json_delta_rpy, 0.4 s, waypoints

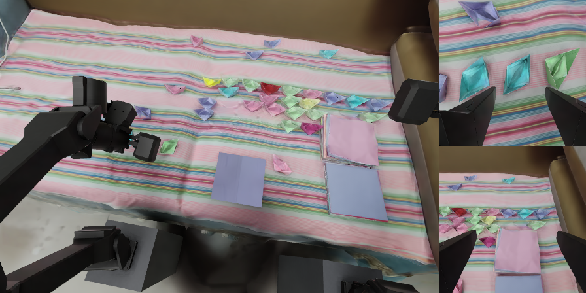R 349 -277 289, 77 2 -64, 1 -100 -2, 86. L 269 313 75, 38 -6 -92, -14 -99 0, 53. Camera 52 45 600, 42 7 -91, 17 -99 0

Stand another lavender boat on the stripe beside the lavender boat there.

{"right": {"position": {"x": 0.0, "y": 0.0, "z": -0.2}}, "left": {"position": {"x": 118.8, "y": -78.3, "z": 17.5}, "rotation": {"roll": 1.5, "pitch": 6.8, "yaw": -24.2}, "grip": 0.62}}
